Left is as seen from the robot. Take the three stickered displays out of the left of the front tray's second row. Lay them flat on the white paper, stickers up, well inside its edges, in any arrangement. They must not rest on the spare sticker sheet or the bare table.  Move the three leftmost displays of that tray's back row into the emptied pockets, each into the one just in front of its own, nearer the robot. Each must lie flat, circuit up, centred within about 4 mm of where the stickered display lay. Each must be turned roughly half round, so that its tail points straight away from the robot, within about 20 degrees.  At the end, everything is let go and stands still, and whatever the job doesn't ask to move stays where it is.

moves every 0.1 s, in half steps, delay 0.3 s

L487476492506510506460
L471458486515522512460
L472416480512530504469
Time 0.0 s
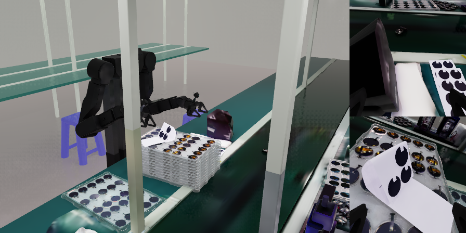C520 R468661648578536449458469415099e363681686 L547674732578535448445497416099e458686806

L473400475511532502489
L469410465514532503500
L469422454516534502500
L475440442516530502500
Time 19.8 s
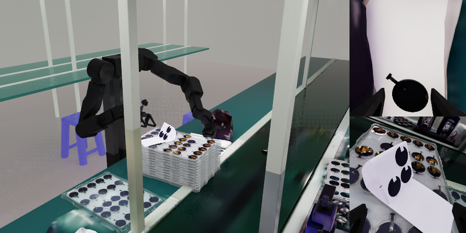C520 R468661648578536449458469415099e363681686 L560714716527596510462521410054e531630772

L507430496497504499500
L500410493498508501500
L484396465494520502500
L464400443491530504500
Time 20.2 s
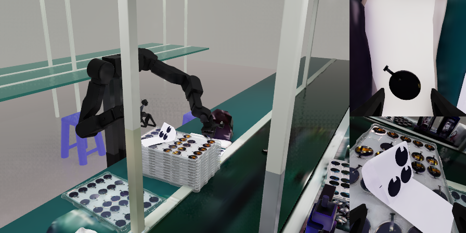C520 R468661648578536449458469415099e363681686 L558705715525596509460519410055e533624772

L448412434491536504500
L445420433491536504500
L445424426491536504500e502468482
L443426415489538505500e498472472
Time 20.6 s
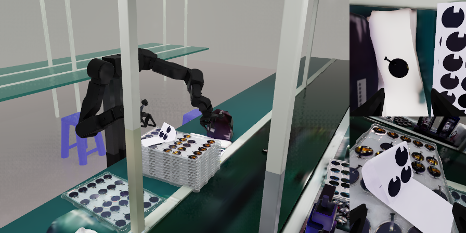C520 R468661648578536449458469415099e363681686 L552686704524597499444513418055e536615772

L447442418487532506500
L461450432488526501500
L467458438491522501500
L478474460496514501500
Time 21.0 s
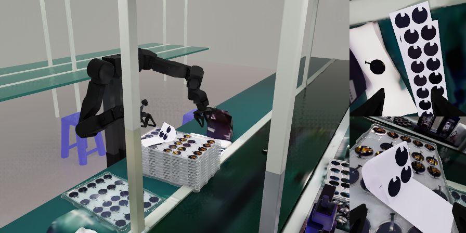C520 R468661648578536449458469415099e363681686 L543675689519597488426506433055e535609767

L480474453493514500500
L483476446493516500500
L480472434493516500500
L484476451494512499500
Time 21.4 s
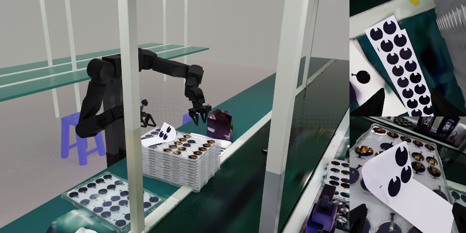C520 R468661648578536449458469415099e363681686 L537671681517597482418503443055e534607761

L489480452494510499500
L488486443493514500500
L484484429490516500500
L486484451494510499500
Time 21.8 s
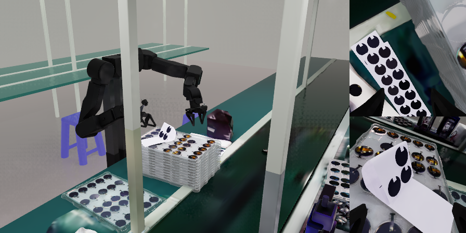C520 R468661648578536449458469415099e363681686 L532669668514596476411501454055e531607754

L491488455496508498500
L491488441493514497500
L484488429492514498500
L489486452494508499500e480504467
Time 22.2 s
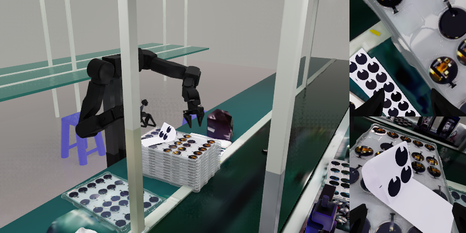C520 R468661648578536449458469415099e363681686 L528668659512595471407500462055e528607747

L496490455493508497500e480504470
L492500445493510500500
L488506443496510498500
L486504454496508498500
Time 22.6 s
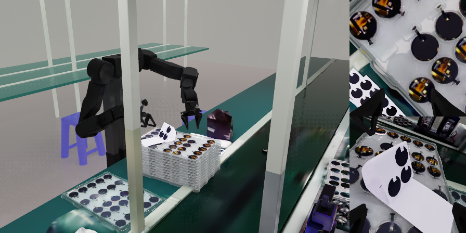C520 R468661648578536449458469415099e363681686 L524665645510592463404500474055e523607738

L495516472500504500500
L507524481
L508524483502498499500
L497524485500502500500
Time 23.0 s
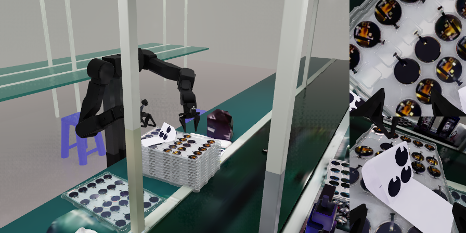C520 R468661648578536449458469415099e363681686 L520666636507591460402499480055e518607732

L497526492
L501532502
L502534506
L497530507
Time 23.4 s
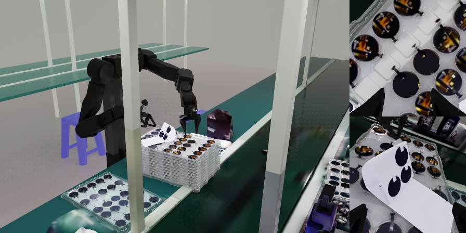C520 R468661648578536449458469415099e363681686 L521667632507591458402499481055e515607729

L496530508
L494530506
L496528508
L496522508
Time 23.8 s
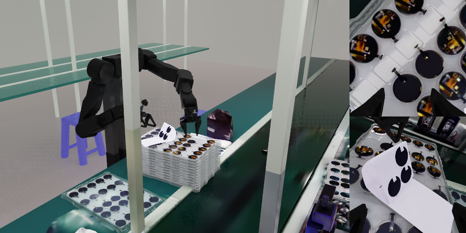C520 R468661648578536449458469415099e363681686 L522669632508591458402499480055e514608728

L496518505
L496516505
L496516505
L496516505
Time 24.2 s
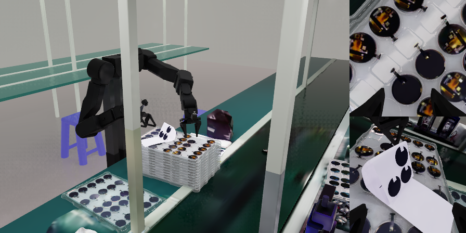C520 R468661648578536449458469415099e363681686 L521671632507591459402499480055e514609728

L496514505
L498508504
hold
hold
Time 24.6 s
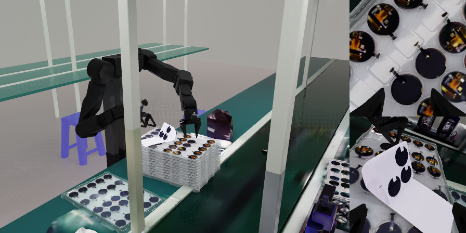C520 R468661648578536449458469415099e363681686 L521673633507591460402499480055e514609728

hold
L500504500501500497500
L502508499
L497510499
L500512500
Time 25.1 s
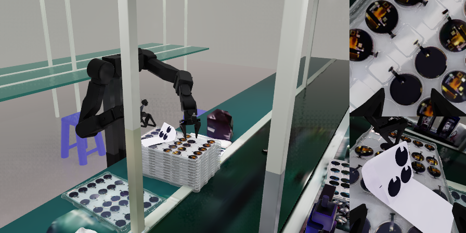C520 R468661648578536449458469415099e363681686 L521673633508591460402500481055e514610728

L503510501
L503510501
L502508499
L499508498
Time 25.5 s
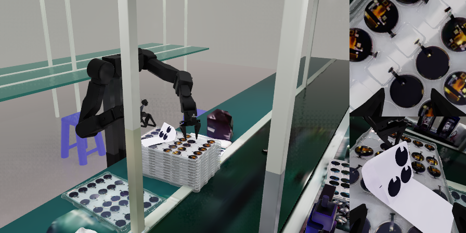C520 R468661648578536449458469415099e363681686 L521675633508591460402500481055e513610728

L500510500
L500510500
L500510500
L500508500
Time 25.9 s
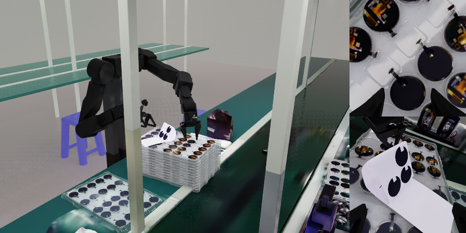C520 R468661648578536449458469415099e363681686 L522676633508591460402500481055e513611727

L499504498
hold
hold
hold
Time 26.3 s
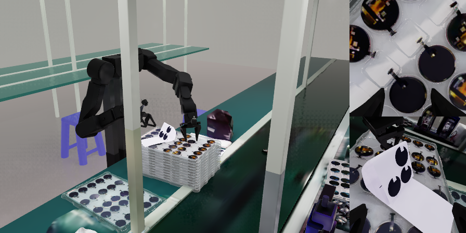C520 R468661648578536449458469415099e363681686 L522677633508591460402500481055e513612727

hold
L500504500
L500506500
L501506502500500500482
L498504501500500500482
L501502502500500500491
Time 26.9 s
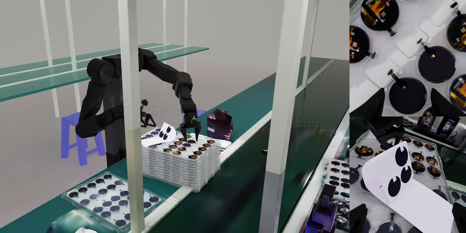C520 R468661648578536449458469415099e363681686 L522678633508591460402500481055e513612727

L501502502500500500494
L502502503500500500494
L501504502500500500494
L502504503500500500504
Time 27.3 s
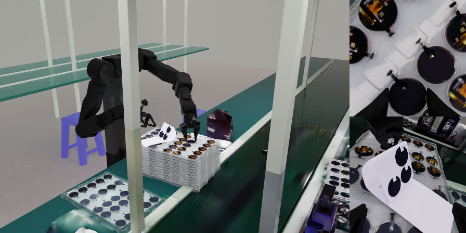C520 R468661648578536449458469415099e363681686 L521678632508591459402500481044e512612727

L502502503
L502502503
L502504503
L501502502
L502504503
L502502503
L502502503
L501496502
L503488501
L503480498
L507470496
L507458493
L509448489
L523434509496496498500
L528424531497492499500
L525434536496496501500
L530454548496490501500
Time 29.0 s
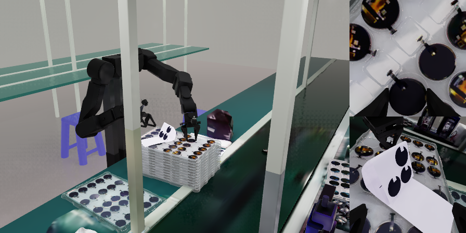C520 R468661648578536449458469415099e363681686 L522674633509592462402501480044e514610729

L519466557497486502500
L514470563497488502500
L508476540497494502500e530508548
L505480540497492502500e524514546
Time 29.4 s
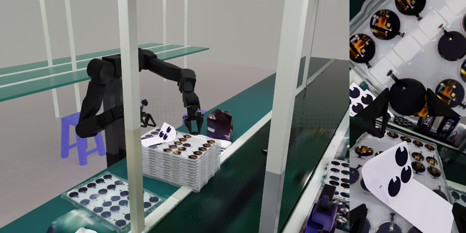C520 R468661648578536449458469415099e363681686 L528669644512592464404501470044e521608737

L508486555498484504500
L509500574501484504500
L513496552498490501500
R500492500503498501481 L508494548498492501500
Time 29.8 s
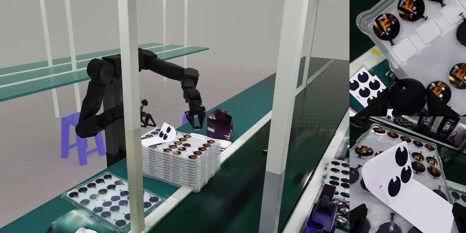C520 R468661648578536449458469415099e363681686 L530666654515593465408501461044e527609746

R497484499507496503481 L509496557498484501500
R498472497507496500491 L513500573499482503500
R496468491 L513500552499490503500
R496470493502498499500 L509498545497490499500e511518545
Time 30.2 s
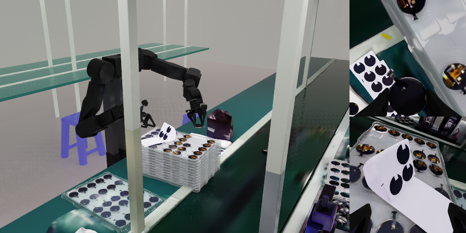C520 R468661649578541452460473412079e364681685 L535667667520593469414501449044e531611756

R496470498508494502500 L509502557497482499500e511522548
R496454491506494498500 L505514572497482507500
R494464492 L511508553499488503500
R494468494503498501500 L510504547497488499500
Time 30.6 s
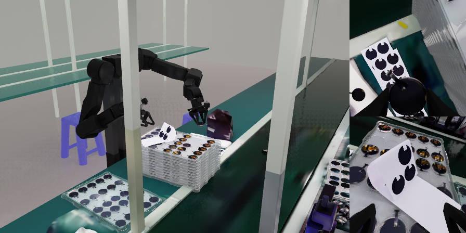C520 R468657649579544458463479409079e366680681 L538670678524593472421502439044e534614764

R494470499509494503500 L507508553496482501500
R496452491503494498500 L508522569498480501500
R496466491 L510516551498486501500
R496472493503498501500 L506514542497488499500
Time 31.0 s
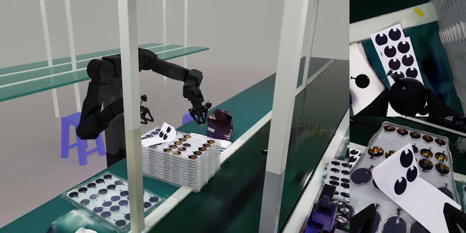C520 R467653649579548463467484407079e367679676 L539672687526593474427501431044e535617771

R495472496509496503500 L509518549496482498500
R498456489507496500500 L511530567497478499500
R497468492e497472449 L509520549498486501500
R500472490500498500500e494466444 L505518540497488499500
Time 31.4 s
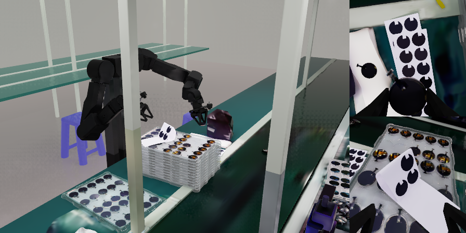C520 R467649649579552468470489405079e370677669 L542678697530593477437501423044e535622778

R502478499503492508500 L510520544493482497500
R507466496508492504500 L507540560496478501500
R504476495504496502500e498460443 L506530549498484501500
R505482487501498504500e490448435 L507524536497488499500
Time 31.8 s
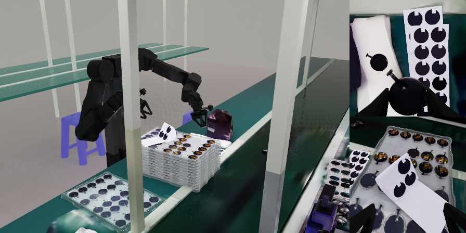C520 R466644647579555473472493404079e370672660 L544684706534592480446501416044e534628785

R507490493502492513500 L513524537495484496500
R514476488506494508500 L512544557497478499500e472556548
R511486488504498507500e501452448 L506534544498486501500e477544537
R510494483501500509500e494440441 L504540531498488504500
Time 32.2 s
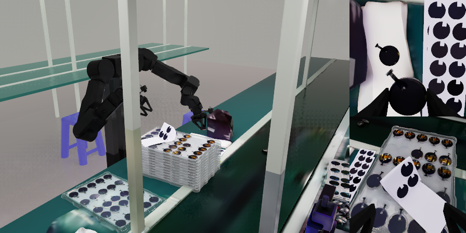C520 R467640646578559478476496403079e372664650 L545692714537591483457501410044e531635791

R512498485500494517500 L517544525496488498500
R519490482505496514500 L516558530498486501500
R514494485504500507500e503452462 L502544525502492503500
R519500485504498509500e501442456 L504530509
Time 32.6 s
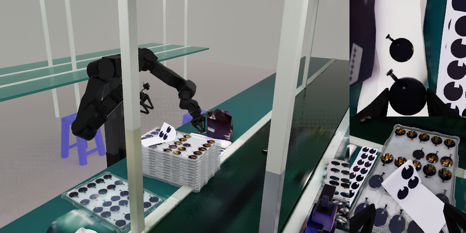C520 R470637645574565482479498402079e374656640 L547700720540590484464499407044e526643796

R513506479499496520500 L508524494
R523494477502498513500 L504532499
R522500483503498512500e515448466 L498526504
R520500484503498512500e511440463 L504510502e488514501
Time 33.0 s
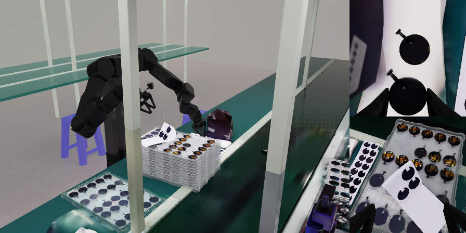C520 R473636642569571486481499402079e378646632 L547710723541590486466500406044e522649798

R509500474498500516500 L506502498e491510501
R513500479502500511500 L504504499
R510504491502500506500e501460480
R509502492502500506500e497450478 L503500498
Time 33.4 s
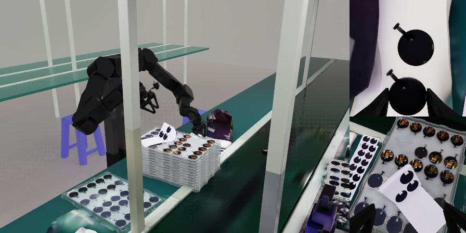C520 R477635640564576488483499402079e381639627 L547713723541590486466501406044e521652798

R502500484498498511500 L503500498
R510498483501500509500 L503502498
R509504489503500508500e503460483
R507502493e497464485
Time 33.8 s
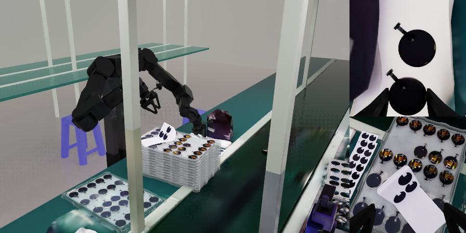C520 R479635638560579490484499401079e383632623 L547714723540590486466501406044e520652798

R494502485495504503500
R498500489
R497500492
R498500494
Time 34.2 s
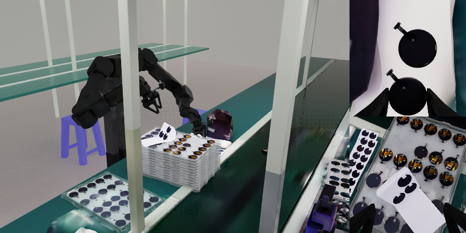C520 R481635639559581492486500401079e384628622 L547715724540591486467501406044e520653798

R498502494
R498500494
R498500497
hold
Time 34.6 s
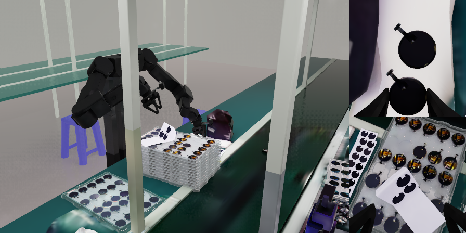C520 R480635638559581491485500401079e384628622 L548714723540591486467500406044e520653798

hold
hold
R522506483501494512477 L499500498500500500514
R546512464500488522477 L500500500500500500513
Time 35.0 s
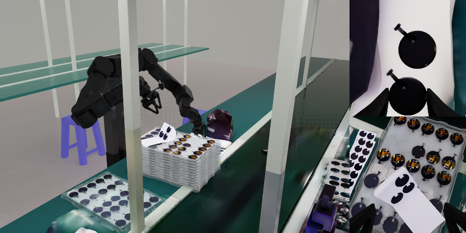C520 R480635638559581491485500401079e384627621 L548714723540591486467500406044e520653798

R546506464505494514489e542458484 L500500500500500500509
R550516478507490514500e549458486
R550526474502484525500 L500498500
R554518461505492521500
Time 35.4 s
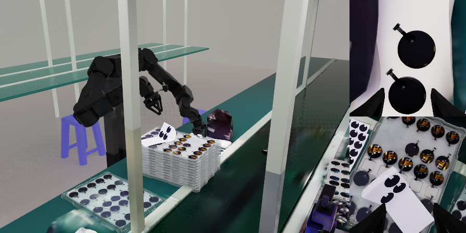C520 R486636632552585493489499401055e389624620 L548714723540591486467500406055e520653798

R561528480505488518500e572466495 L500494500
R563542489505484521500e574458498 L500490500
R554536483502488521500 L502488499
R554542495503486519500 L504484499
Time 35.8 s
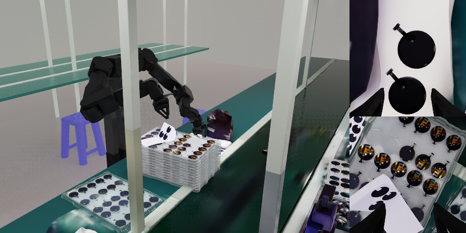C520 R495642625537593498502497400055e401617619 L548714723540591486467500406055e520653798

R554552505503482519500 L503478498
R558554507502484518500e582468515 L501476494
R555556506501486516500e579464517 L504470495
R548554499497486517500 L509464496
